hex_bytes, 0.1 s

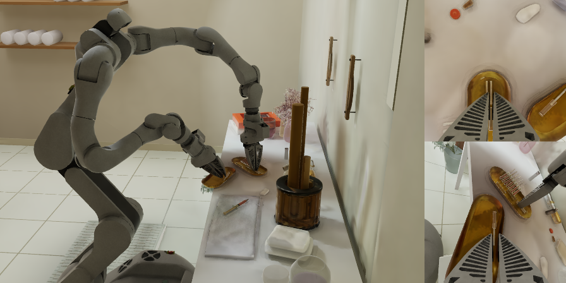R 42 807 1821, 57 74 35, 82 -52 -23, 10. L 182 816 1908, 6 99 -9, -86 1 -51, 6. Camera 836, 0 34 94, 100 0 0

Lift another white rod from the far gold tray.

8008008008047FA7FBDB4800800800800800800F43
